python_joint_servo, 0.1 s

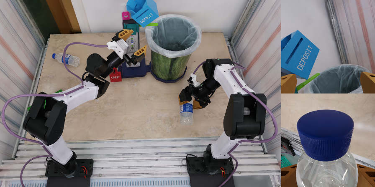R joints 0 95 70 -80 -34 -4, 236 -210 141, -21 55 -81, -8 -84 -54, 56. L joints -30 98 60 60 23 4, 399 0 377, 55 -76 34, -73 -64 -24, 72. Camera -168 -5 967, 49 0 -87, -2 -100 -1
right.servo_j([0.008, 1.657, 1.228, -1.392, -0.588, -0.062])
right.gripper.move(0.056)
left.servo_j([-0.517, 1.707, 1.047, 1.044, 0.399, 0.076])
left.gripper.move(0.072)

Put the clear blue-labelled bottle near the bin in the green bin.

right.servo_j([0.115, 1.566, 1.187, -1.135, -0.864, 0.457])
right.gripper.move(0.050)
left.servo_j([-0.510, 1.647, 0.923, 1.136, 0.677, 0.375])
left.gripper.move(0.082)
